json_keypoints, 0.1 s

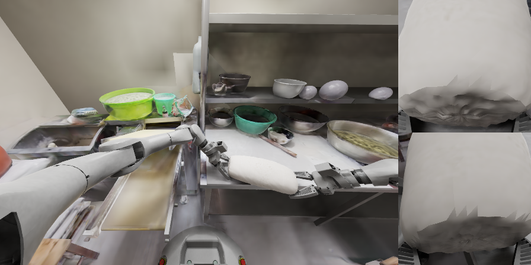R 388 -465 23, 27 62 -73, 93 -37 3, 120. L 493 -165 17, -15 -67 -72, -97 24 -3, 120. Base. Camera 52 26 614, 81 0 -58, 0 -100 1
{"right": {"points": [355.1, -539.5, 111.3, 322.6, -438.9, 21.2, 452.8, -490.3, 25.6]}, "left": {"points": [511.4, -83.8, 104.4, 425.8, -147.5, 15.7, 561.1, -181.5, 19.3]}, "base": [0.0, 0.0, 0.000]}

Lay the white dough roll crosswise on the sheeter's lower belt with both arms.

{"right": {"points": [352.7, -530.2, 114.5, 320.4, -428.4, 25.7, 450.3, -480.1, 29.4]}, "left": {"points": [507.2, -95.9, 112.8, 421.8, -160.0, 24.3, 556.4, -194.4, 28.5]}, "base": [-0.1, -0.1, 0.000]}
